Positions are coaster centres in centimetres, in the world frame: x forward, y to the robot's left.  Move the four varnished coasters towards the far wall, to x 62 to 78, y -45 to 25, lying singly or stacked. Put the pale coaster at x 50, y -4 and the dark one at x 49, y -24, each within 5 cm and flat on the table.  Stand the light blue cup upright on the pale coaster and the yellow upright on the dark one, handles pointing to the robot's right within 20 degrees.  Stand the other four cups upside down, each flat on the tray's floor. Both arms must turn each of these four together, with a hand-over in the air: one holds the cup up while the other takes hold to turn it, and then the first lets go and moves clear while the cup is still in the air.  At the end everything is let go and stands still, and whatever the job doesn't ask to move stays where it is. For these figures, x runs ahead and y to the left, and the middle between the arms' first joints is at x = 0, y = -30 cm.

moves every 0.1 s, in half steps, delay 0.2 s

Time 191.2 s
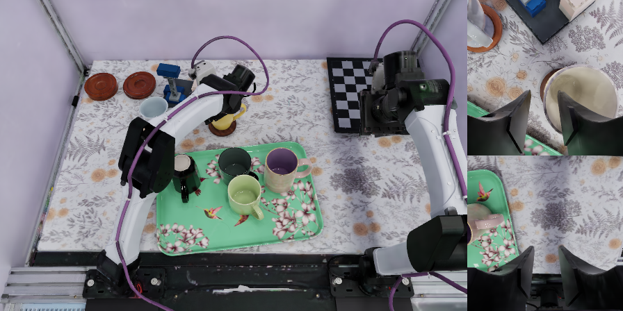C559 R573680374500588548600500501033 L473712416456567560580499560034

L507426484
L500444485
L493468486
L493480490
L496488494
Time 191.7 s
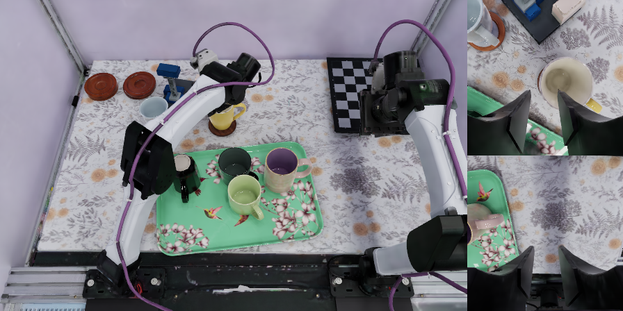C559 R573680374500588548600500501033 L476701414457567561581498559034

L497488497
L500488500
L499486502
L501488503
L501492503
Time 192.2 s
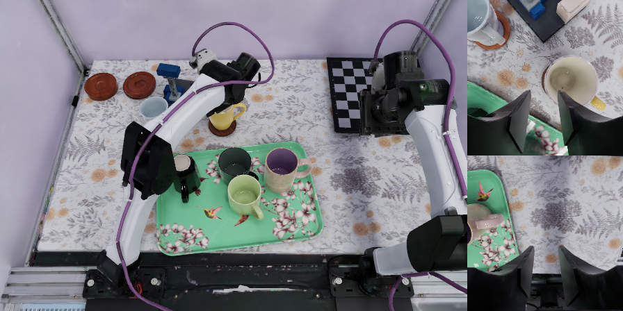C559 R573680374500588548600500501033 L475700413456567560581500559034

hold
hold
hold
hold
hold
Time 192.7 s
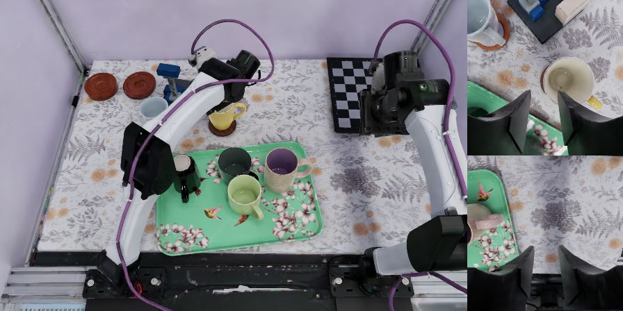C559 R573680374500588548600500501033 L475698413457567560580498559034

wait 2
R486502498 L501498498502502496505
R472506494 L502492496503504493505
R446512489502498501500 L503480493507508484508
R429518482 L505464489511512476505
R439516484505504498500 L507446490513512471500
R440512488508508497500 L513428495518516464505
R438514492508512497500 L515432496519518462505
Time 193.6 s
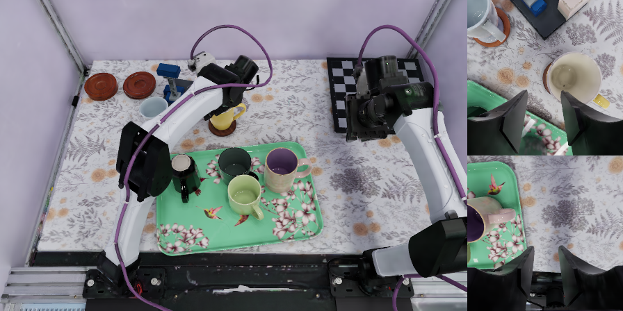C559 R563682371496588547600501506033 L475700411459568561581497558042

R430516490508512497500 L512446492515520463500
R448514494508512497500 L510460498511516470500
R450516495508514497500 L512458499514518469505
R446518498506514496500 L512458497515518467505
R433522494506512496500 L511454490514520465500
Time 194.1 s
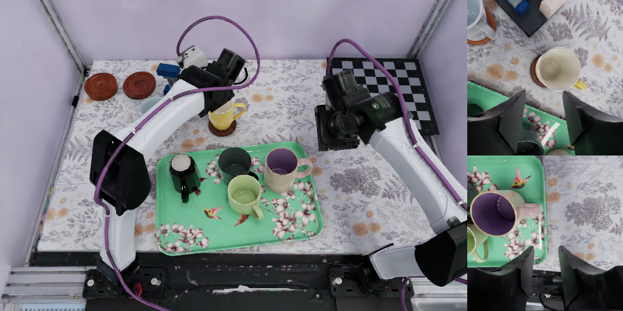C559 R548684367494587548600501509033 L476691409475568569583478552047

R444522499504510495500 L511450496514518469500
R445524500504512495500 L513444499517518468505
R445524501506514496500 L515448496517520468505
R430524499509512495500 L513452490516522465500
R440520502508510497500 L510456492513520471500
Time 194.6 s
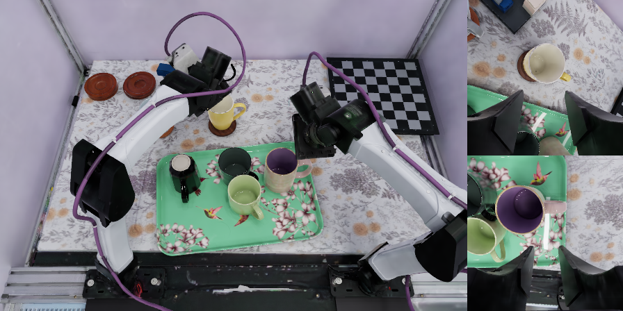C559 R535687363495587549600501508033 L477685407489567574581463545054

R441516504508512497500 L513446495517520468500
R438510507512512499500 L516444494519522467500
R423510505512512499500 L516448489520524465500
R434506505512508499500 L513452490518520471500
R436506506512510499500 L515444491518520469509
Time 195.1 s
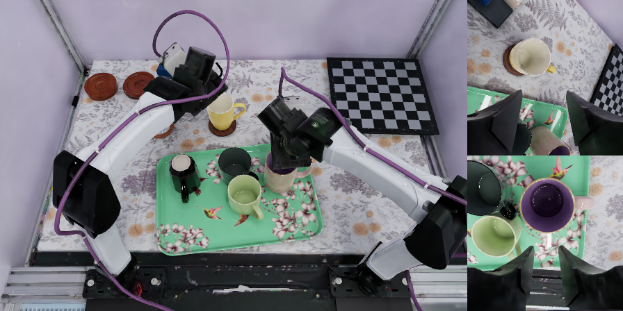C559 R522692359496587549600500508033 L478680405504563577577449537055

R436506506512512499500 L519442493521522468509
R423508505513510499500 L516444488520524465506
R437508503512508497500 L513450490518520469500
R440516502511508496500 L516440489519520467500
R438516505512510497500 L518436488523522464500
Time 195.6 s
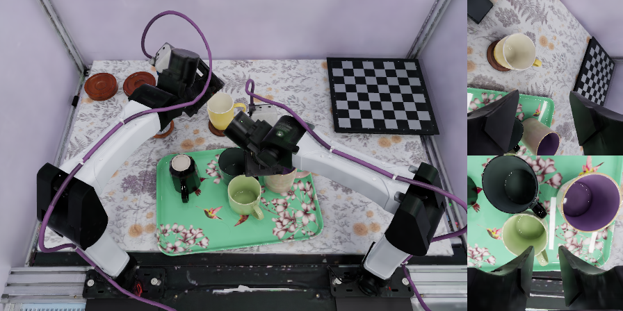C559 R507695356495586550600501509033 L478674404518557580571436529064

R428518505512510497500 L518436484522524460500
R429534501512508497500 L516424479525526454509
R435544497512506497500 L519410478530530448509
R460544506512508497500 L523402473532532444511
R476536515512508499500 L524398471535534441505
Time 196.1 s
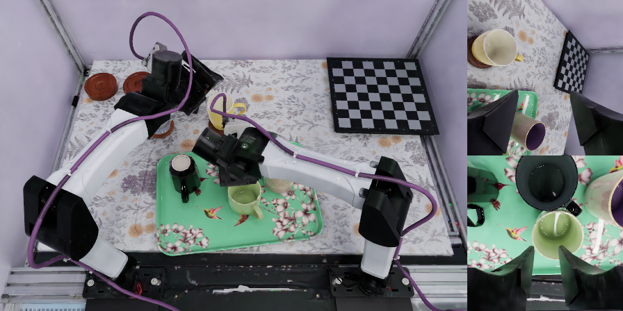C559 R493700353495586551600500509033 L479668402533547582561423519069

R489520519512508499500 L525396468535536441507
R500512520512508499500 L524394465535536441505
R506512516509506495500 L523390462537536442508
R511514516508506493500 L521388457539538443505
R511512514508506493500 L519392454538536445508
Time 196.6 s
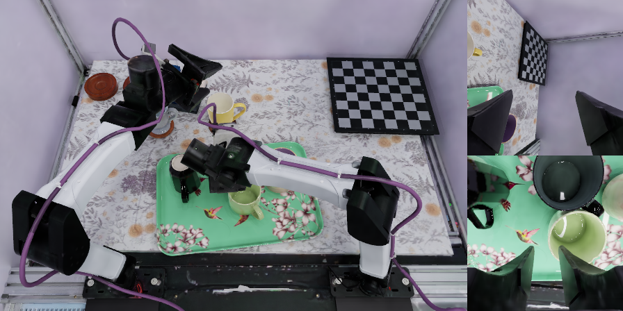C559 R487704352494585553600502509033 L480657399553524582536407504081

R512512512508506493500 L514398454537534451505
R510512511506504492500 L512406453535530456500
R509512509505504494500 L508424458529524469500
R505508504 L504438462527522475500
L500452465522520479500
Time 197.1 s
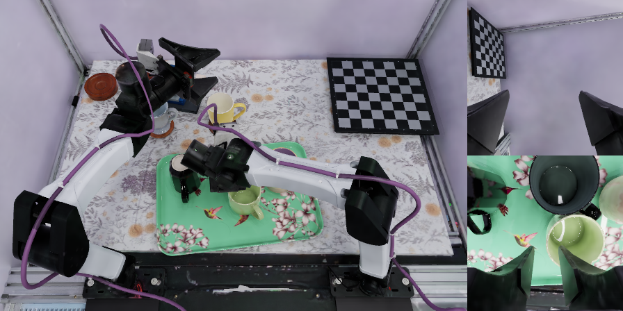C559 R488705354496583555600500507033 L483644397565497576508401489088

L499462467522518481500
L499470469518518484500
L500478471516516488500
L501480474516516488500
L500484476516514488500
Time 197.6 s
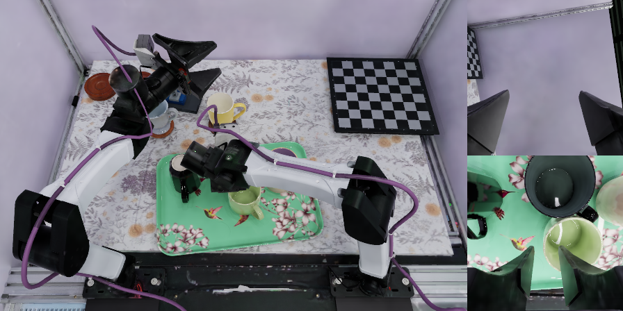C559 R489706354498582557600498505033 L484636394568482571495402481088

L501494478512514492500
L500500480511512496500
L499504482509510500500
L498506484509508500500
L498510484508508501500
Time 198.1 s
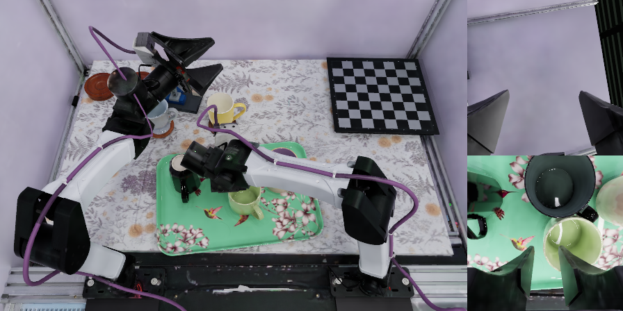C559 R489706354498582557600498505033 L484632393569475568487403478088

L498510484508508501500
L499510487505508502500
L500502491506506501500
L501498494504504500500
hold
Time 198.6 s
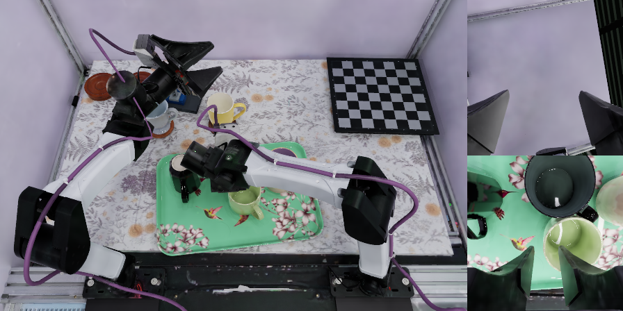C559 R489706354498582557600498505033 L484634391571474566487404476088

hold
hold
L498502504
hold
L498502504
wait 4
R498508499
R499516497
R499534497
R500548496
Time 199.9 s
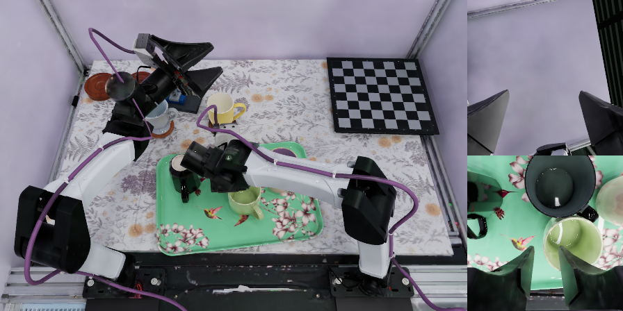C559 R489706354498582557600498505033 L484633391572472564486404474088

R497546497
R494540499
R490534502
R492536503
R495536502
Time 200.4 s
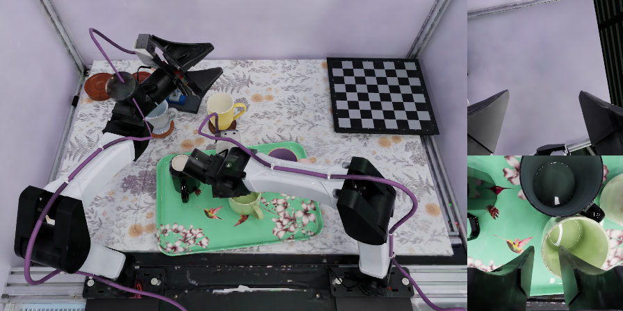C559 R489712353498582557600498506033 L484634391572473564486404475088

R497536501
R498530499
R498530499
R497530501
R500532500
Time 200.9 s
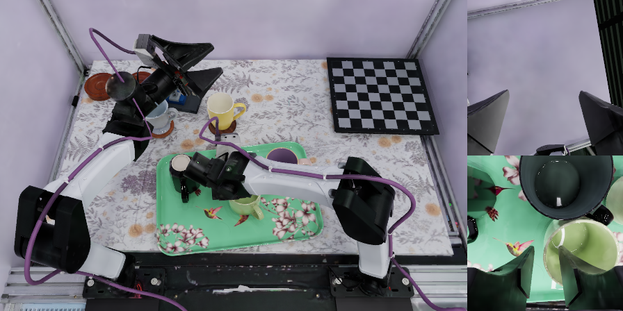C559 R489716354497582557600499506033 L484634391572473564486404475088

R502528501
R503524499
R502518501
R503518499
R503516499
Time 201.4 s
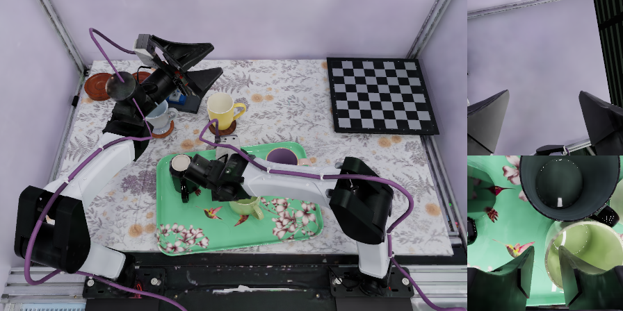C559 R488718354497582557600500506033 L484634391572473564486404475088

R503518499
R503516499497500497467
R503512499498500499467
R500504500498500499479
R502502501498500499494
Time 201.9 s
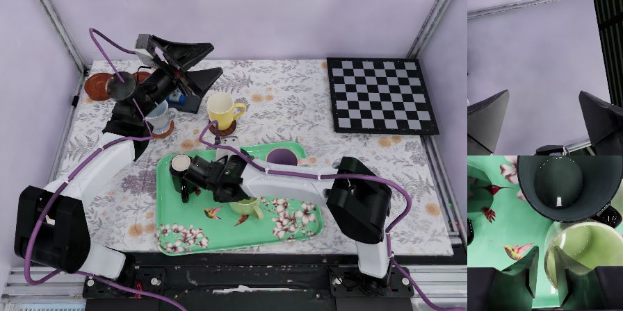C559 R488719354498582557600499506014 L484634391572473564486404475088

R502502501498500499494
R503502499498500499494
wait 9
R499488497
R501476498
R501446498
R498416499
R498410505
R497392512507502508494
R507384514507502510494
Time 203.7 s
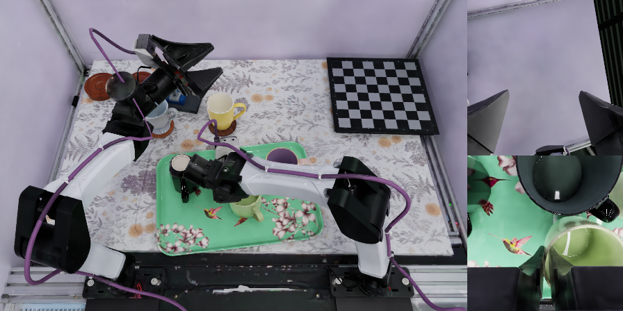C559 R489717352499585553600497507007 L484634391572473564486404475088

R510382513508502512494
R518370519505504524494
R526360525504506535494
R534356531503508547494
R538354532501508555494
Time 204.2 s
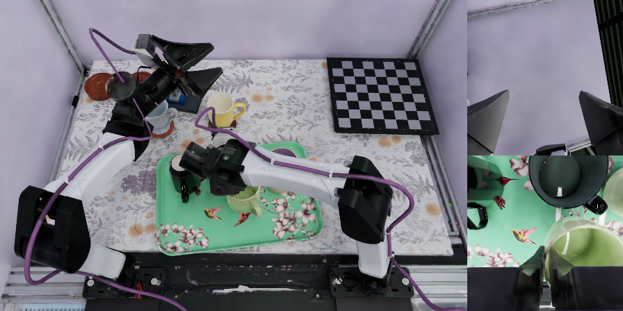C559 R488707352496587550600501507007 L484634391572473564486404475088

R535366529500506559494
R531382525499504561494
R522392523498502563494
R516392523499500565494
R513384525500500568494
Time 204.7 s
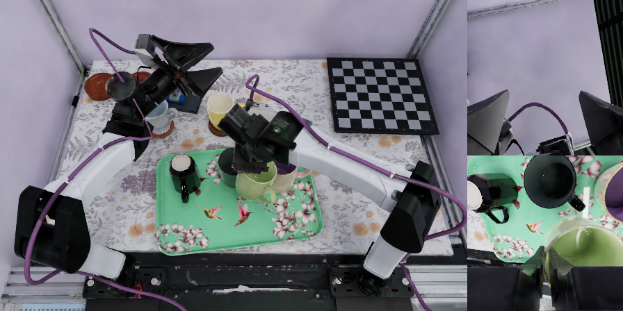C559 R497690356477587544596527497007 L484634391572473564486404475088

R510376526504500570494 L501500498
R511372525503500571494 L504508491
R510372522505500572494 L506514483
R511370520505502572494 L512530468
R509368519504502574494 L515544452
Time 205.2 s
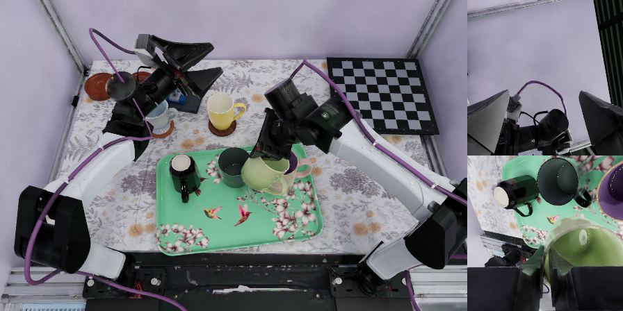C559 R505679360455581538584553487007 L484634391572473564486404475088

R508362517504502574494 L522548431
R510360517506500575494 L525540419509502500500
R510362513508500571494 L523530420513500499500
R507368508509498568494 L518524429515498500500
R503376503512496560494 L514520440515498500500
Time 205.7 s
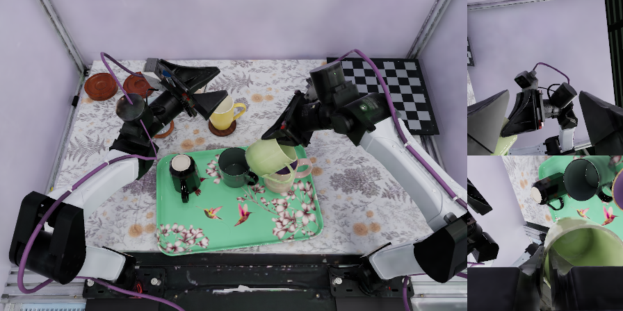C559 R511668365434566536561575474007 L487646384572478566487403481088

R497390497516494547494 L508508458513498499500
R497396497517494540494 L505504465513498499500
R500400496519494537494 L506502468512498499500
R504404495519496537494 L508506462511500500500
R506408496520498533494 L508506462511500500500
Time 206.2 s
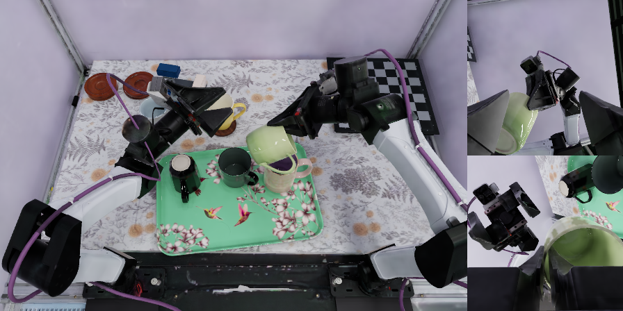C559 R513660367422552535543585468007 L489651377571476566487403479088

R503412493519496531494 L505502465511500500500
R501414492521496527494 L504500471511500500500
R501416492521496527494 L504500471509500500500
R504418491522496525494 L504502471509502500500
R506418492522496525494 L505504469508502501500
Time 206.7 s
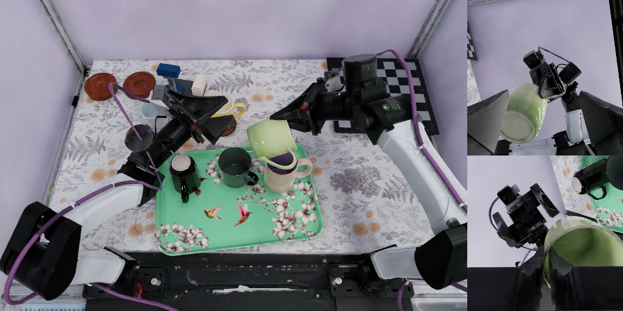C559 R514656368418546535534588465007 L490654374571476566487403478088

R504420491522496523494 L503500473508502501500
R503424488522496519494 L504494476508502501500
R501428487523496517494 L504492477509502500500
R502430486523496517494 L503494479508502501500
R501430487524496515494 L503496479508502501500
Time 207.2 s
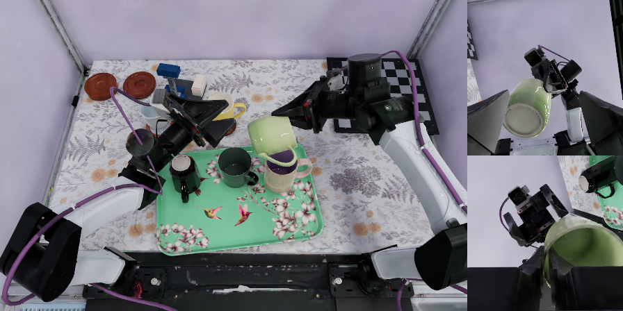C559 R515654369416542536529589464007 L491655372571475566487403478088

R502430486524496515494 L503498479508502501500
R500436489522496514494 L503496484506502501500
R501450494517496510494 L502496490
R497470501511498505494 L500496496
R499488508
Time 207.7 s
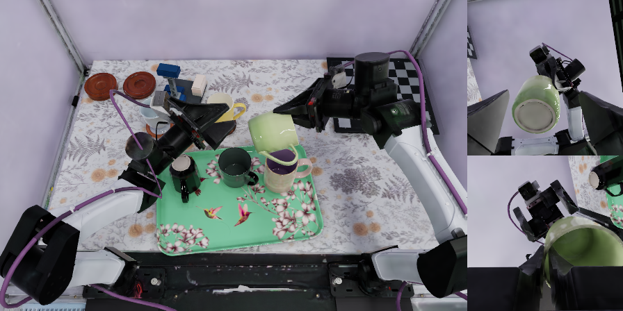C559 R515648367414535537525592470007 L491655370571474565487404475088

R499494508
R499496508
R499500508 L502504501
R499504508 L502504501
R499508506
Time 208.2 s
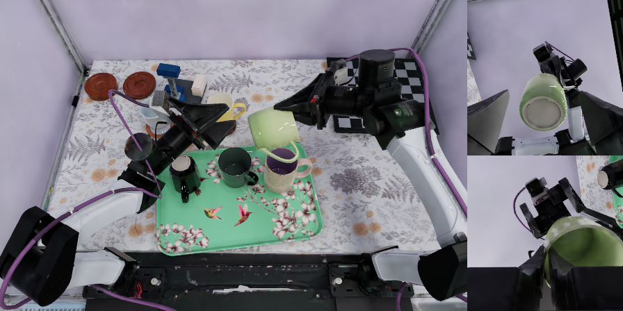C559 R515645366413532537523594474007 L491654369571473565487404474088

R499510506
R500508504
R501506503
R501504503
R502504501
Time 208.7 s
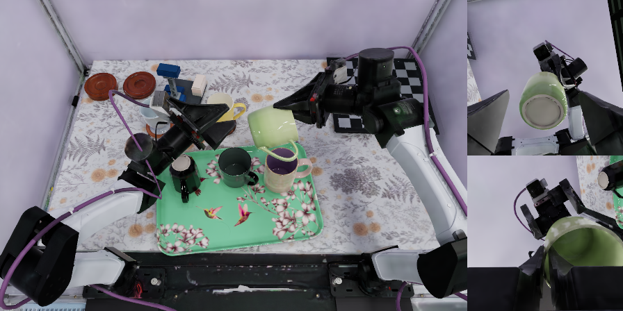C559 R515645367413532537523594474007 L491654369571473565487404474088

hold
hold
hold
hold
hold
L510502502
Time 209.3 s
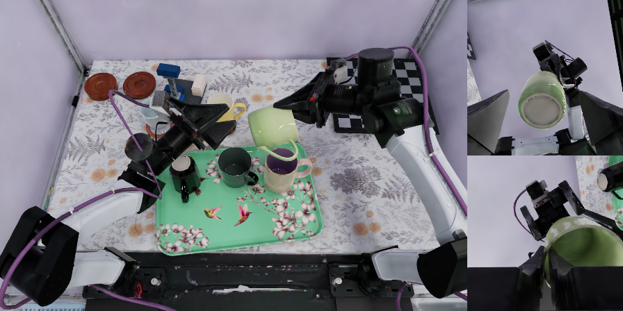C559 R515645367413532538523594474007 L491654369571473565487404474088

L521500503501502498500
L545496507502502496500
L562488513503500493500
L567470517506498492500
L564448520510496492500
L539438520513494490500
L526446516512494492500
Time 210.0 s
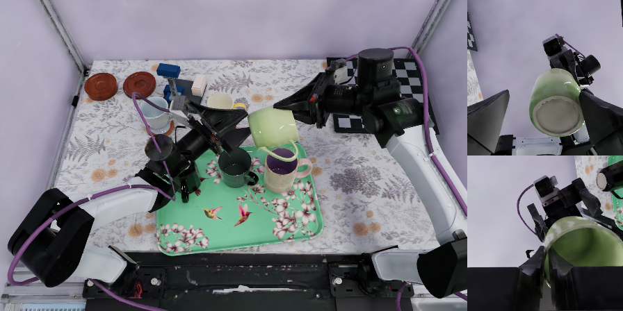C559 R515646367413533538524593473007 L502659370574477564487403480088

L510462511509494495500
L506470507509496495500
L506472492509498495500
L510476478509498495500
L511480466508498497500
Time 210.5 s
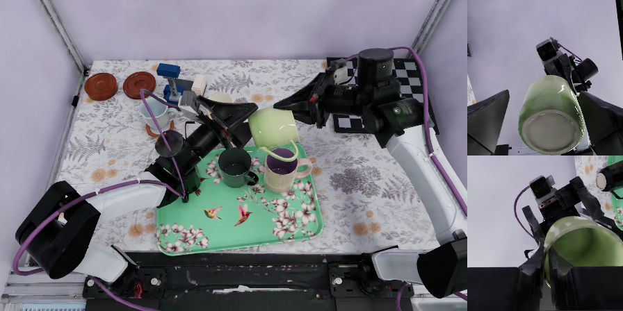C559 R515646367413533538524593473007 L506656371572474565485404477088

L509486456508498497500
L502490452507498499500
L502494452507498499500
L500494465505498498500
L501494474505498498500
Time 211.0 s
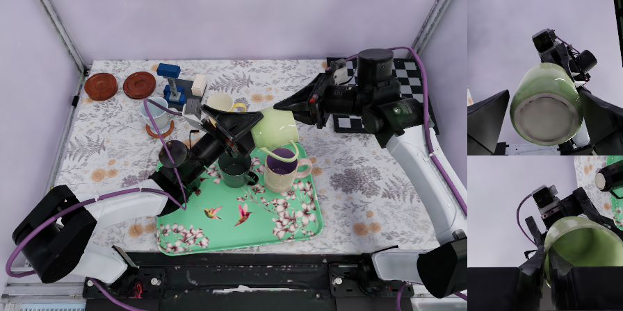C559 R515646367413533537524593474007 L509656364572472564484404476089

L503492479
L501490483
L505488489
L506486496
L511484500
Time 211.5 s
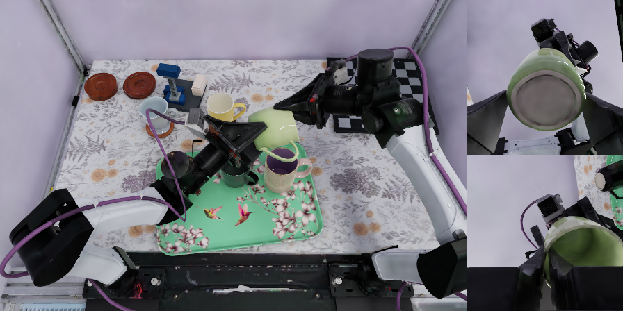C559 R515646367413533537524593473007 L510656359571472564484404475089

L511484500
L514484504
L516482507
L516482507
L515484507
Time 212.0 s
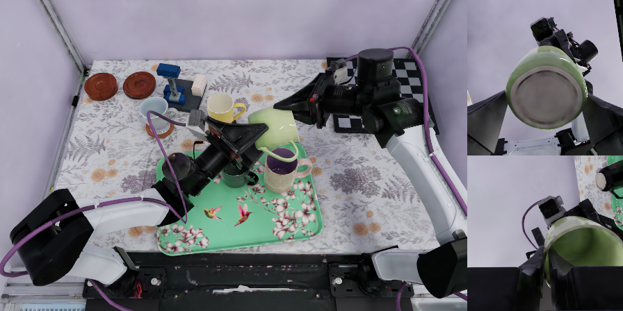C559 R515646367413533538524593473007 L511656359571471564484405475089

L511484505
L511486505
L508486506
L508486506
L506486505504500502460
L505490502502500501460
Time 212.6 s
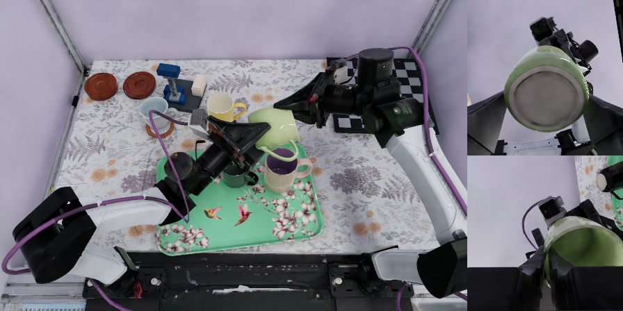C559 R515646367413533538524594474007 L512656359571471564484405474089

L504494502502500501460
L502494501502500501460
R499502497 L502494501500500500460
L501496498
L501496498
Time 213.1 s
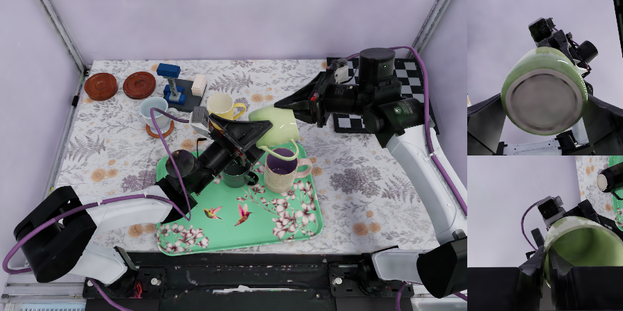C559 R515645368413532538523594474007 L513655360571470564484405474085

R500504500
R498504499
R498504499
R500504500
R500504500
R498504499
R500504500
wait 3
R498504499
R498504499500500500527
R500504500500500500527
R498504499500500500524
R501504503 L493486501504500495490
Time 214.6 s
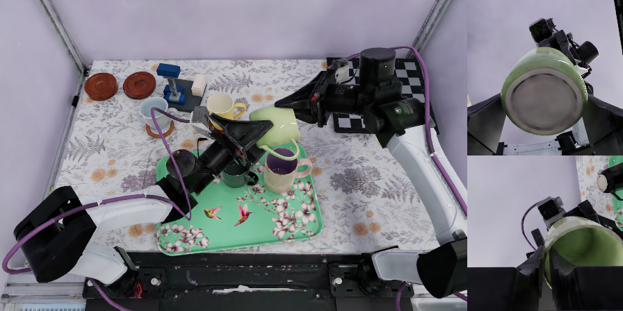C559 R515645368413532538523594474020 L514655359571472564485404475085

R502504501 L490484502504500495490
R502504501 L490484502504500495490
R502504501 L493484501504500495490
R507502499 L495484498504500495490
R513500495 L495486498504500495490
R535492485 L495486498504500495490
R553486474 L494486499502500495490
R578486467498498495500 L493490501
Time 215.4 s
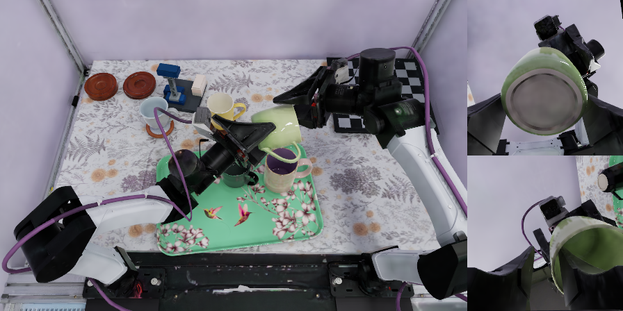C559 R516644367413532539523594474032 L514656359572473564486404475085

R589488463498496490500 L494492499503500497490
R563494467498492490500 L495492498
R557512471497488481500 L492502494504504506490
R553532475497486472500 L487510490505506513490
R561548490498488460500 L479526484507510529490
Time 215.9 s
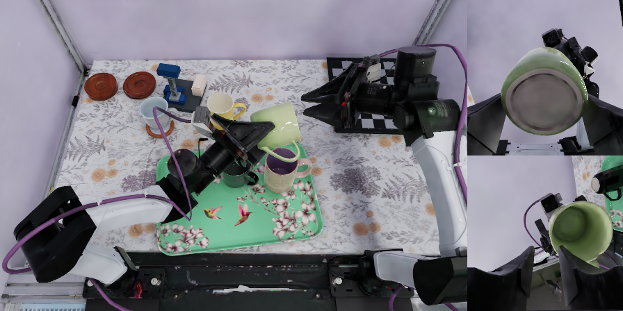C559 R529640364416533543525594477032 L514656359572472564486404474085

R565564503500488452500 L475546478505512542490
R560578503499488445500 L475572473504516554490
R564584504498490440500 L477594472501518562490
R568584504502492437500 L482614472498520567490
R574582507503494435500 L482624472497520571490
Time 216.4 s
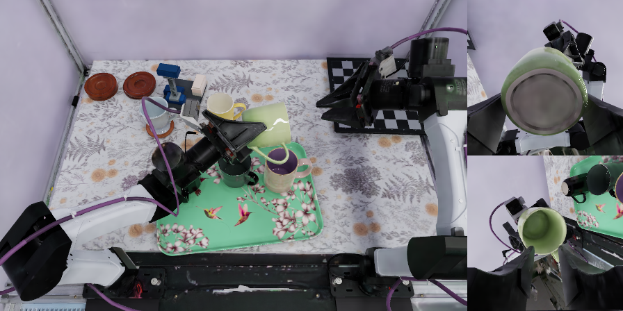C559 R538645365423549540547587483032 L508653357577476559497406466085

R575580509503494435500 L481622469497520571490
R578578513503494435500 L477612468499520570490
R579576515503494435500 L473598468503520567490
R579576515503494435500 L470584469504520565490
R579574515503494435500 L467582470504520563490
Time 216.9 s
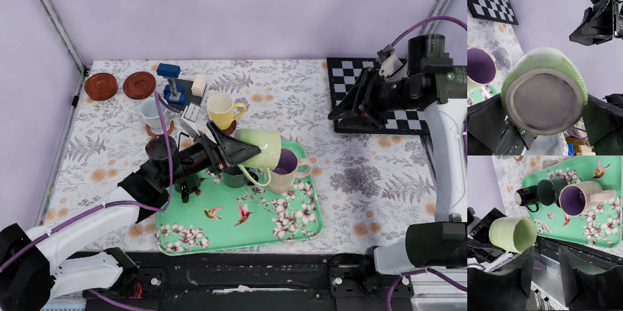C559 R548657367442570542574567491032 L503668353586505551528412462085

R579576515501494435500 L466584469504520565490
R579580515501494435500 L464588468504520565490
R579578520503494434500 L460590467501520566490
R578572522505494434500 L458588466501520566490
R578560522509494436500 L456588465501520566490
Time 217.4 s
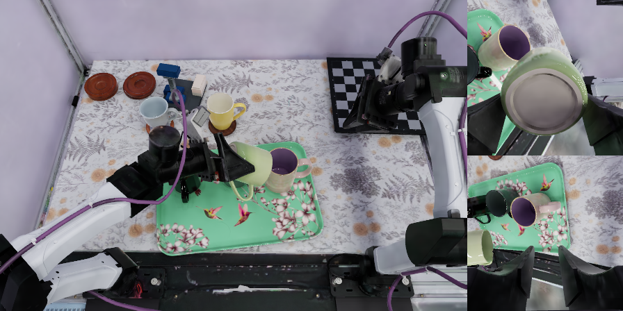C559 R560668370468584545593538495032 L497678350584531544552429453085

R569546518509494445500 L456592467503518567490
R561534516509496451500 L456596465502518569490
R547522512507498466500 L455600464501518571490
R533514508503498475500 L452596465500518572490
R525510503501500483500 L449592468501516571490
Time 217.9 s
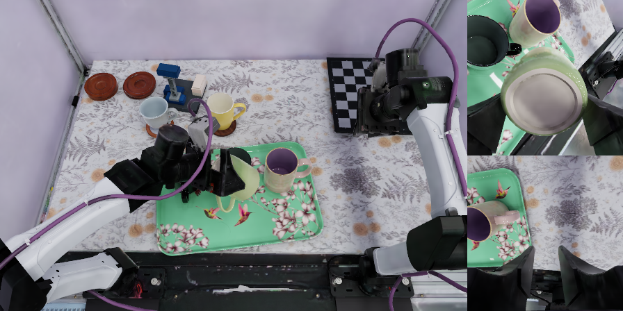C559 R569678373492587548600509500032 L491687346574554540566452443085

R520508500499500488500 L447588467501516571490
R517510497498500490500 L446590469501516571490
R513508495497500492500 L445586471501514566490
R514510493495500491500 L452572476500510555490
R511508494496500494500 L457564479499506546490
